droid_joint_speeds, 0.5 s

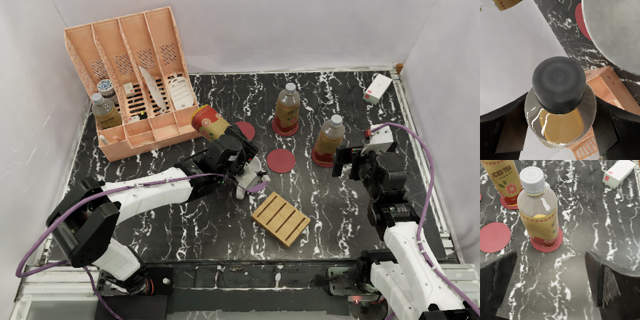R joints 3 43 22 4 -3 0, 298 -280 162, 95 9 -29, 10 -99 1, 91. L joints -48 88 51 2 -21 97, 352 52 161, 78 -33 -54, -33 52 -79, 69. Camera -178 -3 938, 51 3 -86, 0 -100 -3

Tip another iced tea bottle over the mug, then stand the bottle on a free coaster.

[0.00, 0.00, 0.00, 0.00, 0.00, 0.00, 0.00, 0.10, 0.06, 0.15, 0.12, 0.22, -0.48, 0.70]
